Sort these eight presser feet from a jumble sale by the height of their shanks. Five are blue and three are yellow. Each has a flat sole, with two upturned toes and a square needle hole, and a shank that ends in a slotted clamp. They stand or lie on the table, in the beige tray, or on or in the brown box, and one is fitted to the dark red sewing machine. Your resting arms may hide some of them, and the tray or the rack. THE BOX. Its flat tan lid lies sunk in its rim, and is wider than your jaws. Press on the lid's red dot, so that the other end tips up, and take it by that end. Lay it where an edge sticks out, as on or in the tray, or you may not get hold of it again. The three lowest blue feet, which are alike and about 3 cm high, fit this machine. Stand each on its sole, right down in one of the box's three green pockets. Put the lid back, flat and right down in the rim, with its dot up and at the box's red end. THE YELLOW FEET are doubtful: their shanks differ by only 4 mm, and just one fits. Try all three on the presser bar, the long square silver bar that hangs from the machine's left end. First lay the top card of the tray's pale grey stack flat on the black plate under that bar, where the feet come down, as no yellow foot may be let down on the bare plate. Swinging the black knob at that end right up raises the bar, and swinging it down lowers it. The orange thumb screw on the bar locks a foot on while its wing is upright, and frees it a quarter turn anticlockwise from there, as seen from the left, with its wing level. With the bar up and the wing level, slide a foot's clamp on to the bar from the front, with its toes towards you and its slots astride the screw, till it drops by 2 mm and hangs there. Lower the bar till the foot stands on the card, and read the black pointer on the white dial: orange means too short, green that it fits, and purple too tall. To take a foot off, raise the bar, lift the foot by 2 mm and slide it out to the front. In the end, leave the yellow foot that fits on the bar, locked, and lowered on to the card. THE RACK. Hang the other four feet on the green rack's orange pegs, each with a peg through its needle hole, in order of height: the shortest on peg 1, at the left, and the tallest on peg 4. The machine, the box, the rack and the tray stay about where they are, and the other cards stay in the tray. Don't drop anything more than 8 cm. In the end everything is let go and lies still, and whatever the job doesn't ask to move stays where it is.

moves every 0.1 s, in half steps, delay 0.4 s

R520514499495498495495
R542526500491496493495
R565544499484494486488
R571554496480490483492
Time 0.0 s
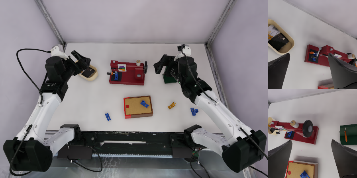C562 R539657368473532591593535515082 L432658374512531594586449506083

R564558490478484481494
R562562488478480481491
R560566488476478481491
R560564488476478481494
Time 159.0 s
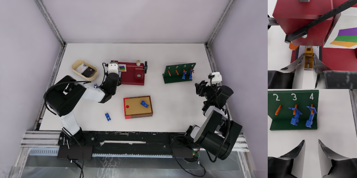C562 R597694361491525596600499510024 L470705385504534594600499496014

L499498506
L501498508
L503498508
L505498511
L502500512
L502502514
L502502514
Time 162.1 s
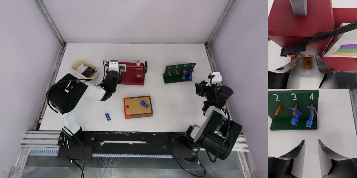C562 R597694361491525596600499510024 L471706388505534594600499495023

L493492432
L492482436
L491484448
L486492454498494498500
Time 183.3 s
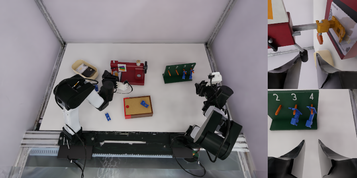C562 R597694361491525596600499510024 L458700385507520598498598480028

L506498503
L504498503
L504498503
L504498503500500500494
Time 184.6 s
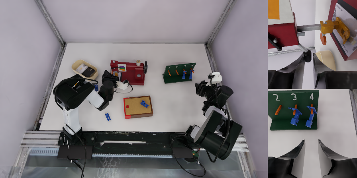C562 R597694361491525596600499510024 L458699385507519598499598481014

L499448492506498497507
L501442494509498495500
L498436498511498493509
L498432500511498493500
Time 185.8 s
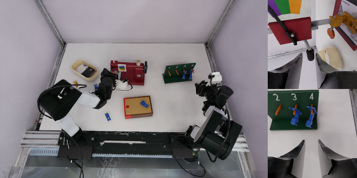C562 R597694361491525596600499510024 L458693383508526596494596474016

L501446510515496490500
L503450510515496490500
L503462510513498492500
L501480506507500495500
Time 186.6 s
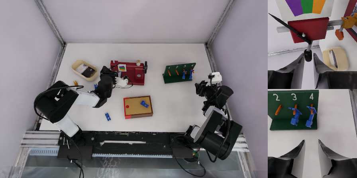C562 R597694361491525596600499510024 L458685384507518598499598482016

L499512496
L499512496
L499512496
L499512496
L499512496
L499512496
L499512496
L499512496
L496506501
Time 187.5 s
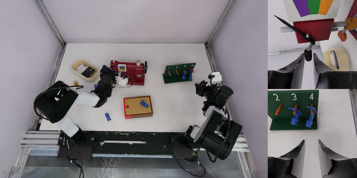C562 R597694361491525596600499510024 L458684384507518598499598482016

L497500508
L496494514
L497488520
L497482524498496502495
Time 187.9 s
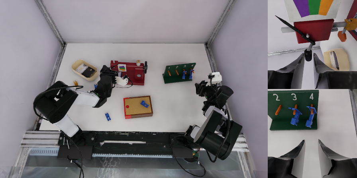C562 R597694361491525596600499510024 L459684384508518598500598482016

L498476528500496502495
L500474530
L499472534
L499474534
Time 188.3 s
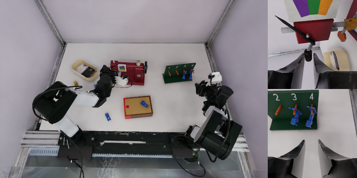C562 R597694361491525596600499510024 L458684385509520598499598480015

L500478528
L499484522
L499486520
L499486520
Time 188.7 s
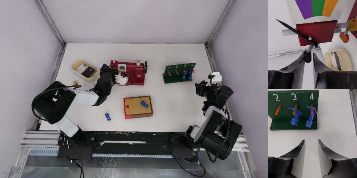C562 R597694361491525596600499510024 L459683387509520598499598480014

L499486520
L500488516
L499494510
L499500504
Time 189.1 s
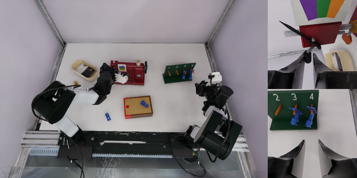C562 R597694361491525596600499510024 L459682388509520598499598480014

L501498504
L501498504
L502500500502498500513
L506504497502500500513
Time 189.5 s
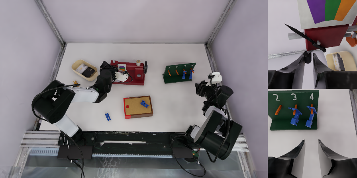C562 R597694361491525596600499510024 L459681389509520598499598480014

L505504495500500500511
L501514490
L501516490
L501516490
L501514490
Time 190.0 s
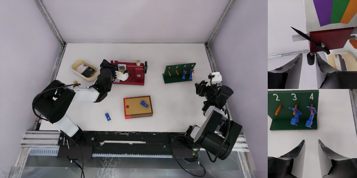C562 R597694361491525596600499510024 L459679390509518598499598482026

L501514490
L501514490
L501514490
L499514492
L495514491
L497514492
L497514494
L499512494
L501510496
L500506498
L502504500
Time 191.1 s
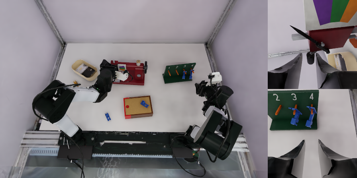C562 R597694361491525596600499510024 L459680390507518598499598482026

hold
hold
L500498482
L499494464
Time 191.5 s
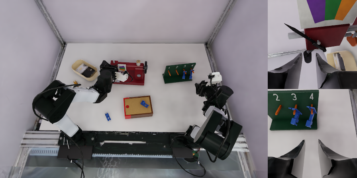C562 R597694361491525596600499510024 L458681389507519598499598481026

L487496446501496494500
L476488438504492486500
R473498504 L454500455504482472500
R447496507 L439510476505474460500
R422496510500504500500 L437512491508472457500
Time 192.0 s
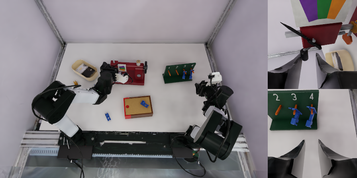C562 R597694361491525596600499510024 L459682385509520598499598480026

R412500508497508504500 L440510498508472457500
R421508505493514505500 L443508500510474459500
R431514505491518507500 L447510501508474459505
R435518503489522507500 L448514499507476461505
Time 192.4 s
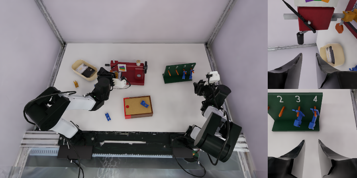C562 R590692363487524596599497514024 L454685378505519598512597480026

R437520504489524505500 L448516499505476462500
R437518504491524505500 L448520499505476462500
R441512506494524503500 L450520499505476462500
R444508511494526503500 L450520499507478463500
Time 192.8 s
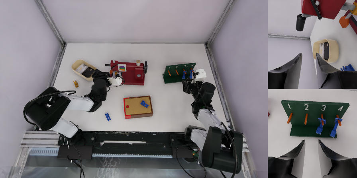C562 R573691365485524596599497516024 L447686378497516599532594485030

R443498519498526502500 L450522497507478463500
R438484526502524502500 L450520497507478463500
R436480526504524503500 L452518498505478462500
R434480525505524505500 L452518498507478463500
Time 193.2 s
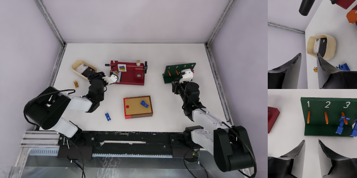C562 R559696364487530595599498514024 L440689377490516598549587491031

R432480525507522505500 L452520498505478462500
R430482525507522505500 L452520496505478464500
R428482525507520507500 L452520498505478464500
R424480526507520507500 L452520496505480464500
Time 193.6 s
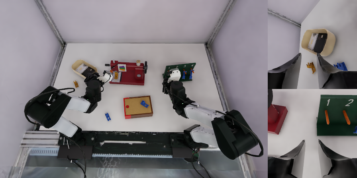C562 R546696366491533594599497511024 L434693376483517597564577498031

R424482524507520507500 L454522496505480464500
R422490522505518505495 L456522496505482462500
R423498516502518502495 L458520496505482462500
R425502514500518502500 L458522496505482464500
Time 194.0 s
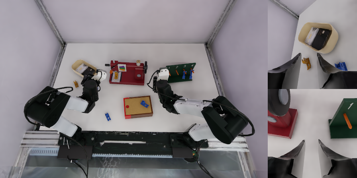C562 R532696368494533594600497508024 L427696376476518595575565507031

R425504514500518502500 L460524497505484464500
R426506512500516500500 L460526495503484464500
R428510510498516498500 L460526495503484464500
R426512508498516498500 L460528495501484464500
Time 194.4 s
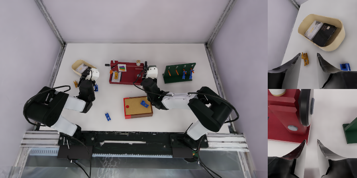C562 R518696372496532595600498504019 L421699375469520593584551517031

R426512508498516498500 L463530493501486464500
R428514508498514498500 L463530493501486464500
R428518506497514496500 L463530491501486464500
R428518506497514496500 L463530493501486464500
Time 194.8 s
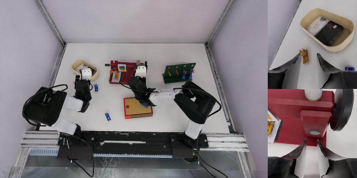C562 R503697374499532595600500501019 L414702374464523590589536527031

R428520506499514494500 L463530493501486464500
R431522503499514494500 L467530491498486467500
R439522502499514492500 L473528492498490471500
R449518501499512492500 L481526493497492475500
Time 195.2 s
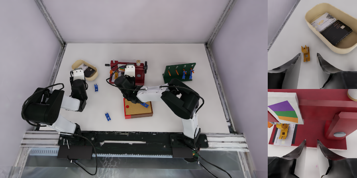C562 R489699377501533594600501499019 L408705373460528587591519536031

R464514499499512492500 L482522496497494479500
R476512501499510492500 L490518497496496485500
R483512504499510492500 L494514497495498491500
R490512503501510492500 L496510499
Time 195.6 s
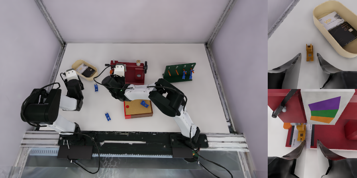C562 R475702379503534594600502497019 L403708373458532585590505543031

R499510506501510492500 L496508499
R507508507501508492500 L494506501
R511506510503508492500 L494506501
R512504514503508494500 L494504501
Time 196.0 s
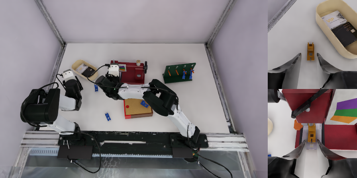C562 R470704380504535593600501495019 L403709372458534584590500545031

R512504518503508494500 L496502501
R510502517503506494500 L497498504
R512500514503506494500 L499496506
R513498512503506494500 L499494506
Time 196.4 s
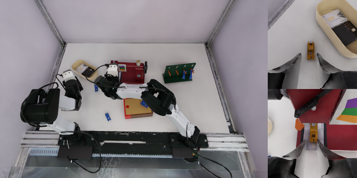C562 R469705380505536593600500494019 L402710372458536583589500545031

R511498510503506494500 L499494506
R509498509503506494500 L499496504
R509498507503506494500
R511498508503506494500
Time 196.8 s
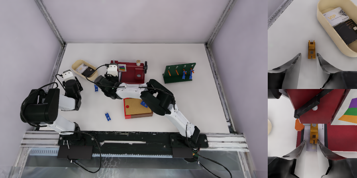C562 R469706381506536593600500494019 L402710372458537583589500545031

R514500504503504494500
R512500504501504494500
R508500501
R504502499
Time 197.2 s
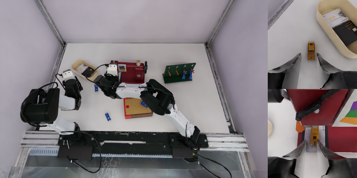C562 R469705382506535593600500493019 L402710372458537583589500545031

hold
hold
hold
hold
